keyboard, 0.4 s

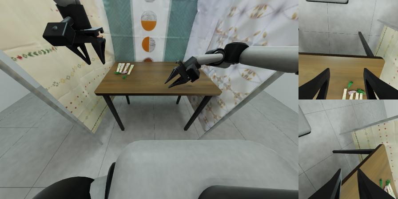R 88 224 317, -73 67 -15, -67 -65 36, 23. L -194 119 312, 0 100 2, -100 1 -6, 49. Base. Camera 423, 0 72 70, 100 0 0

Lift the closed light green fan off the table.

R> a14 r29 w6 i1 q4 j3 L> a7 r35 w2
